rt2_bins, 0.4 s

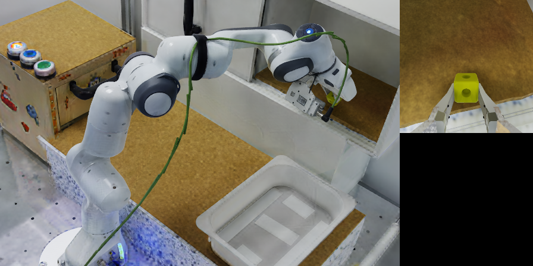R 676 -338 286, 51 -13 -85, -21 -98 2, 32. Camera -635 -896 1279, 58 48 -65, 67 -74 5

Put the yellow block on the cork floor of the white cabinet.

0 131 128 121 128 128 128 255
